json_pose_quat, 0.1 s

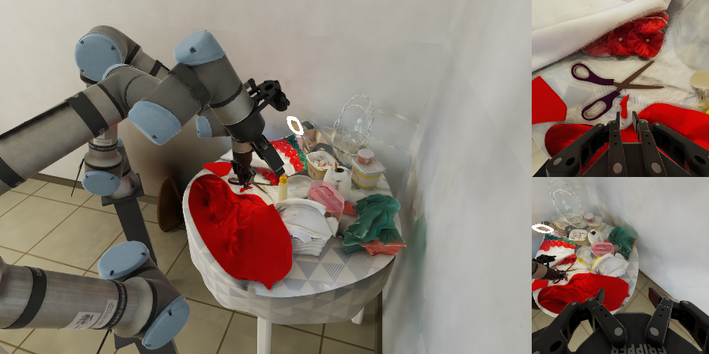R 370 -358 410, 47 2 -88, 3 -100 -1, 87. L 455 62 36, -1 0 -100, 25 -97 0, 28. Camera 95 -903 820, 35 73 -59, 90 -43 0
{"right": {"position": [0.370, -0.358, 0.410], "rotation": [0.006, -0.971, -0.011, -0.240], "gripper": 0.087}, "left": {"position": [0.455, 0.062, 0.036], "rotation": [0.002, -0.992, -0.127, 0.004], "gripper": 0.028}}

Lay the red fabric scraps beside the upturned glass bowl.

{"left": {"position": [0.454, 0.063, 0.027]}}
